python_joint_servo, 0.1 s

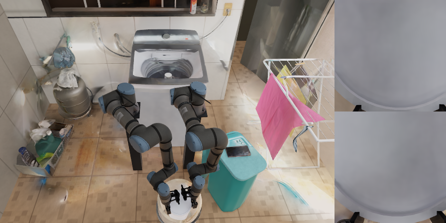R joints -258 -175 -98 3 84 91, -522 -198 385, -1 11 -99, 98 18 1, 88. L joints 127 -177 -83 -8 95 -64, -555 -26 384, 2 -10 -99, -98 -17 0, 87. Camera -1206 22 2107, 68 -3 -73, -3 -100 1
right.servo_j([-4.501, -3.047, -1.719, 0.045, 1.462, 1.596])
right.gripper.move(0.088)
left.servo_j([2.208, -3.081, -1.442, -0.142, 1.665, -1.111])
left.gripper.move(0.087)

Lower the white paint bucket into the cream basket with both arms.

right.servo_j([-4.501, -3.105, -1.667, 0.052, 1.455, 1.597])
left.servo_j([2.209, -3.134, -1.388, -0.139, 1.673, -1.113])
